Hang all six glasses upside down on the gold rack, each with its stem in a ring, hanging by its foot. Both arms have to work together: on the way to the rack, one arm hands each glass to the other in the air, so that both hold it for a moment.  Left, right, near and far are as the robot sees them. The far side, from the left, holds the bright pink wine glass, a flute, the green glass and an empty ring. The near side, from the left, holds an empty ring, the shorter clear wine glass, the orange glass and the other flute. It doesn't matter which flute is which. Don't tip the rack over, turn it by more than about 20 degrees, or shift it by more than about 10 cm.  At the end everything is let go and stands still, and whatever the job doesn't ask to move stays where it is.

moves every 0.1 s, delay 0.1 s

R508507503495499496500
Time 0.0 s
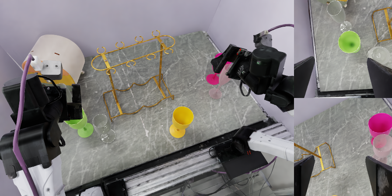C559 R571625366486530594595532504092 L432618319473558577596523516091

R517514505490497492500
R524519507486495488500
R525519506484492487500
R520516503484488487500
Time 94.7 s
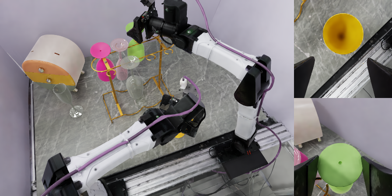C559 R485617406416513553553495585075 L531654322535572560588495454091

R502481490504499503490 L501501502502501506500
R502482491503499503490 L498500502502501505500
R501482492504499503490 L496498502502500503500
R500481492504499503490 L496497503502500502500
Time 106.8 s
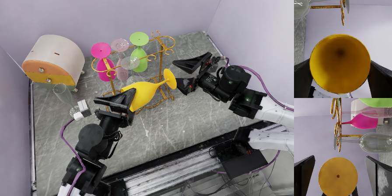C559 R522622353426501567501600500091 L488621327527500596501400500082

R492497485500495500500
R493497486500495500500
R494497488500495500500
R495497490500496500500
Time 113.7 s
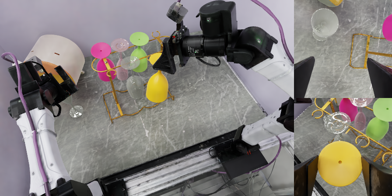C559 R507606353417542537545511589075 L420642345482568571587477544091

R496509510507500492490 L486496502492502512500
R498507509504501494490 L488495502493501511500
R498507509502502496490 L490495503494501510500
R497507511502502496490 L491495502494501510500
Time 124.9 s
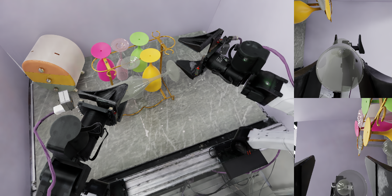C559 R525601357430501571501600499091 L483604321530505595505400503052

R498505499 L501491510504498495490
R498505499 L501491510503499496490
R498504499 L502491509503499496490
R498502499 L502492508503500496490
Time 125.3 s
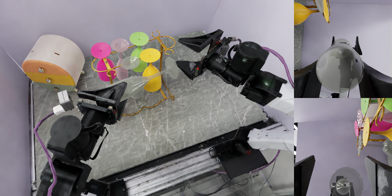C559 R525602357430502571501600499091 L483603322528503596503400503052

L502493506503500497490
L501494502503500498490
L500496500
hold
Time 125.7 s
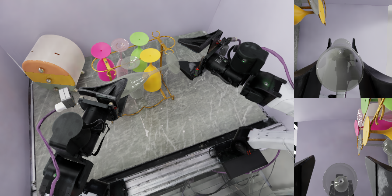C559 R525602357430501571501600499091 L483601324528500596500400500052

hold
L500502499
L500503499
L500503500
L500503500
L500502500
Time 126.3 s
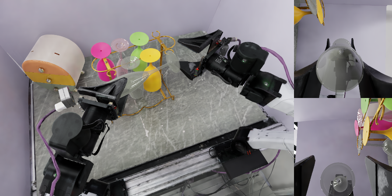C559 R525602357430501571501600499091 L483601324528500596500400500052

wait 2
R496499495500498500500
R492496490500495500500
R489496485500493500500
R489496484500493500500
R490496484501493500500
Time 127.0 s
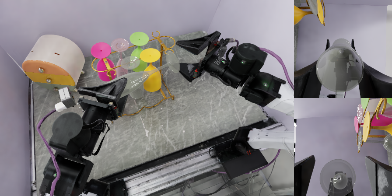C559 R522602354427502568501600499091 L483601324528500596501400500052

R492495486501494500500
R494495488501495500500
R494495489501495500500
R494495489501495500500
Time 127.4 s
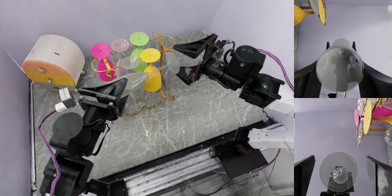C559 R520602351424502565501600499091 L483602324528501596501400501052

R495494489501495500500
R495495490501496500500
R496495492501497500500
R498495494
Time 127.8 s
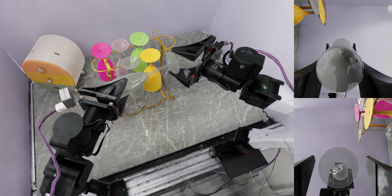C559 R519602348422502562501600499091 L483602324528501596501400501052

R499495497
R500495498
R500494498
R500495498
R500495498
R500494498
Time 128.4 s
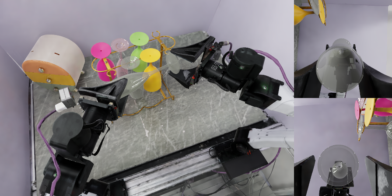C559 R519602347421502562502600499091 L483602324528501596501400501052

R500494499
R500496499
hold
R499503500
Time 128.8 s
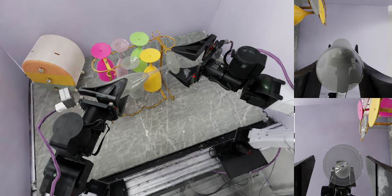C559 R519600347421500562500600500091 L483602324528501596501400501052

R499503500
R499502500
hold
hold
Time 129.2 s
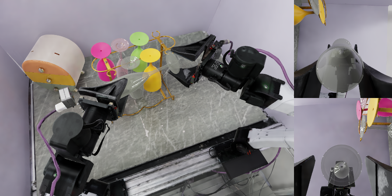C559 R519601348421501562501600500091 L483602324528501596501400501052

hold
hold
R500499499500499501460
R500499500500499501460
R501499500500500500460
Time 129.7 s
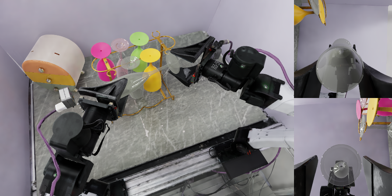C559 R518601347421502561502600500069 L483602324528501596500400501052

R501499500500500501460
R501499500500500501460
R501499500500500501460
hold
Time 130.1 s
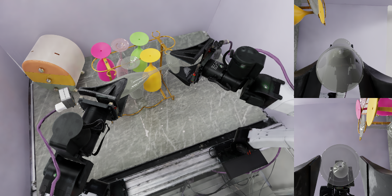C559 R518601347421501561502600500069 L483602324528501596500400501052

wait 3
L500500500500500500540
L501500500500500500540
L501500500500500500538
L500503501499500501505
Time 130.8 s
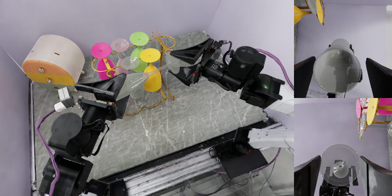C559 R518601347420501560502600500069 L483600324528499596500400499091

L501505501
L501506501
L501505500
R502499502 L491505498499497501500
R503499503 L481505496499493501500
R506496504502500498490 L467506493498488501500
R509494505505498496490 L457508491497484501500
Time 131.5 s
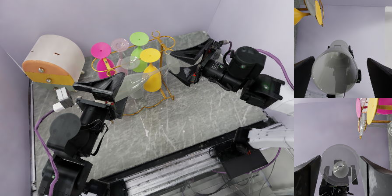C559 R519601347420501560501600500069 L480599323523498597500400498091

R509494505506498495490 L462510491496486501500
R510492502510495491490 L466512492496487501500
R510488499514493489490 L470511493495489501500
R511486498518491486490 L472511495495490500500
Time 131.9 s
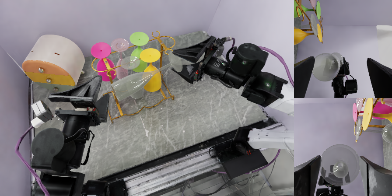C559 R522602350420504560508600505069 L466598320505496600500400496091

R510487498521490483490 L473509494495490500500
R508492496522489481490 L481505494496493500500
R506497497522488479490 L485503494497494500500
R505502498522488478490 L488502495497495500500
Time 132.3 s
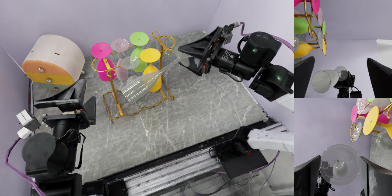C559 R526597351417503555520595525069 L457599318492498600500400498091

R504506499521488477490 L488502496497495500500
R504506499521489477490 L489501497497496500500
R505506498522489478490 L490501498497496500500
R505506499522489478490 L491502499497496500500
